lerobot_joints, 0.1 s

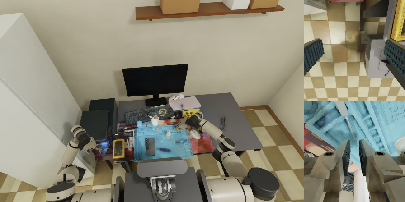R joints 160 -89 25 44 69 -65 -21, 579 -200 43, 26 41 -88, -84 54 0, 12. L joints -123 -72 119 -117 -45 131 -50, 384 438 124, -1 -4 -100, -1 -100 4, 76. Camera -122 31 1206, 66 -3 -75, -8 -100 -3
{"right_j1.pos": 160.0, "right_j2.pos": -88.9, "right_j3.pos": 25.4, "right_j4.pos": 44.1, "right_j5.pos": 68.5, "right_j6.pos": -64.7, "right_j7.pos": -21.1, "right_grip.pos": 16, "left_j1.pos": -123.5, "left_j2.pos": -71.8, "left_j3.pos": 118.8, "left_j4.pos": -116.7, "left_j5.pos": -44.5, "left_j6.pos": 130.8, "left_j7.pos": -49.5, "left_grip.pos": 100}

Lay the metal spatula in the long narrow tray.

{"right_j1.pos": 158.7, "right_j2.pos": -92.1, "right_j3.pos": 29.5, "right_j4.pos": 39.5, "right_j5.pos": 64.9, "right_j6.pos": -64.5, "right_j7.pos": -24.0, "right_grip.pos": 15, "left_j1.pos": -123.5, "left_j2.pos": -71.8, "left_j3.pos": 118.8, "left_j4.pos": -116.7, "left_j5.pos": -44.5, "left_j6.pos": 130.8, "left_j7.pos": -49.5, "left_grip.pos": 100}
